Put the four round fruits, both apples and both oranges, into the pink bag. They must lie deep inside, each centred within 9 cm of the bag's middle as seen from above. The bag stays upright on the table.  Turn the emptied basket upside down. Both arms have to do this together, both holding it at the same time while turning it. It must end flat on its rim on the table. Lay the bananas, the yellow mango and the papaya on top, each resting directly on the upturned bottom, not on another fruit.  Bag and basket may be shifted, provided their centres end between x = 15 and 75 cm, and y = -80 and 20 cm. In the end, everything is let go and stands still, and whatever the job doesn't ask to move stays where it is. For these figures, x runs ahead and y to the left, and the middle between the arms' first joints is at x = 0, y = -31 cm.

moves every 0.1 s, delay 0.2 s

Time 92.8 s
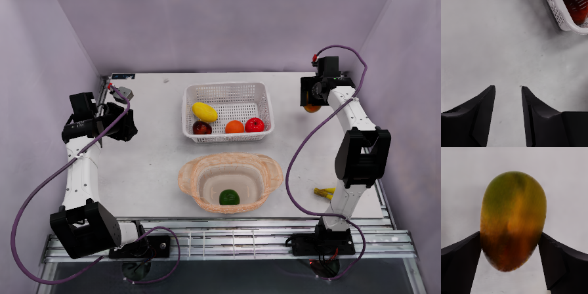C559 R582703418510579560599493492067 L421685382533565569591499458035

R533519495502494499490
R524516497501495499490
R526516497502495499490
R528515498502495499490
R526518497502494499490
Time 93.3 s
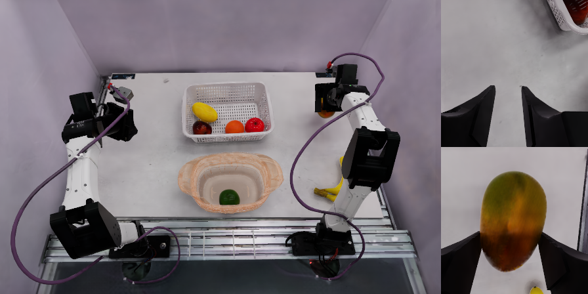C559 R596708415511579560599492492067 L421685382533565569591499458035

R530522496501494499490
R533526496501495499490
R524524497500495499490
R520529498500495500490
R517533498499494500490
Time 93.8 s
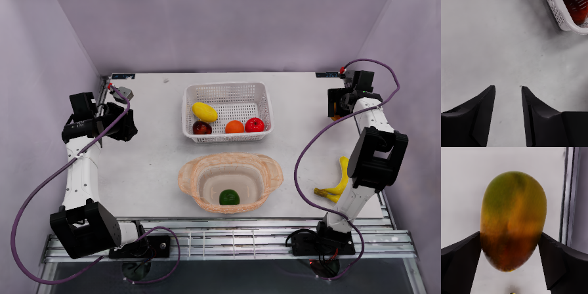C559 R609712413512578562599490494067 L421685382533565569591499458035

R511534499498494501490
R510537499497495501490
R506537499497496502490
R505537498497497502490
R502534498497497502490
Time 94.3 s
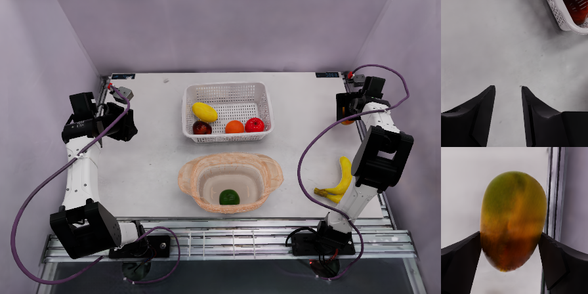C559 R617716412512576563599488496067 L421685382533565569591499458035

R500532499497497502490
R499530499498497502490
R498531499498497503490
R498532498497498503490
R497532498497498503490
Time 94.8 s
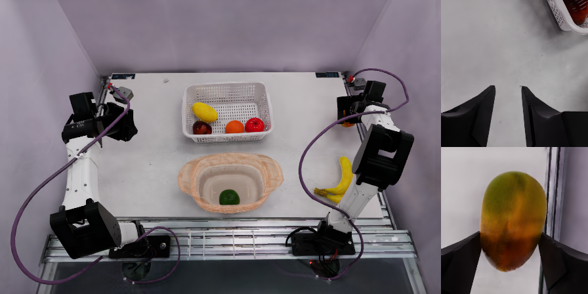C559 R619720412512576564599487497067 L421685382533565569591499458035

R497532498497498503490
R497529497497498503490
R497526497497498503490
R497524497497498502518
R496523497496498502518
